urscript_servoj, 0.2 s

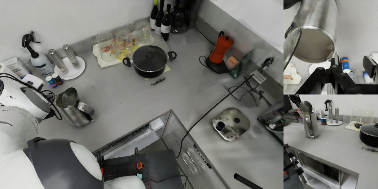R joints 7 -11 28 -146 -11 158 34, 444 289 281, 38 9 -92, -20 98 2, 47. Camera 21 -120 971, 49 -7 -87, -15 -99 -1
servoj([0.1184, -0.1879, 0.4845, -2.5548, -0.1993, 2.7495, 0.5898])
rq_move(118)

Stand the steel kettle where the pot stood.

servoj([0.1990, -0.3520, 0.4462, -2.6005, -0.0894, 2.6354, 0.5235])
rq_move(97)
